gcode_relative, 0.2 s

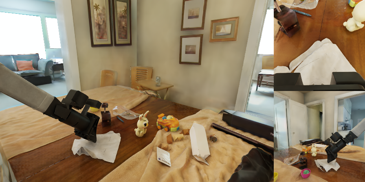R 371 108 35, 70 18 -69, 27 -96 3, 15. Camera 126 -466 437, 63 72 -29, 76 -65 0

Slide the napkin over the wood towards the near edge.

G91 G1 X-7.4 Y-2.5 Z14.7 A-0.4 B1.2 C0.0 S31.0
